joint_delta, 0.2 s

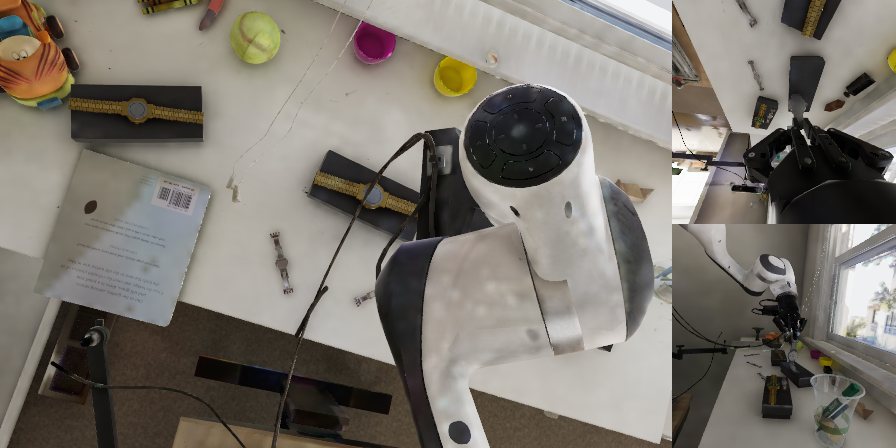R joints 6 -8 2 -124 -36 110 108, 509 -64 135, 3 -55 -83, 100 9 -3, 16. Camera 388 282 709, 11 -19 -98, 19 -96 21

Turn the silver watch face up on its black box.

R507508514466472532551484
